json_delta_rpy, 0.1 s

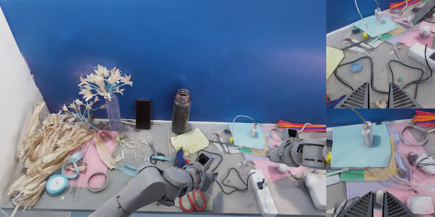R 558 -459 90, 57 -10 -81, -18 -98 0, 15. L 458 -180 106, 55 -54 -64, -70 -72 0, 32. Camera -35 39 876, 75 -2 -66, 1 -100 3

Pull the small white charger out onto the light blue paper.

{"right": {"position": {"x": 7.7, "y": 0.7, "z": 2.6}, "rotation": {"roll": -0.1, "pitch": -0.5, "yaw": -0.1}, "grip": 0.00}, "left": {"position": {"x": -1.3, "y": 5.9, "z": -1.3}, "rotation": {"roll": 0.5, "pitch": 0.0, "yaw": 0.6}, "grip": 0.27}}
